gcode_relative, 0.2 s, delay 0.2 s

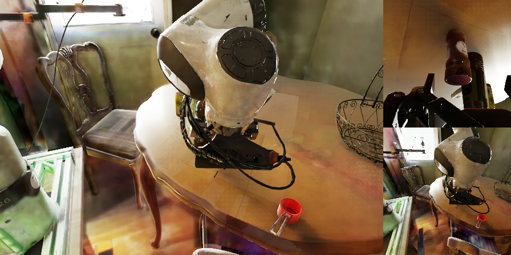R 469 1 150, 26 56 -79, -90 43 0, 88. Camera 228 -396 483, 31 78 -55, 93 -37 1

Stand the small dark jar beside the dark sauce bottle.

M2
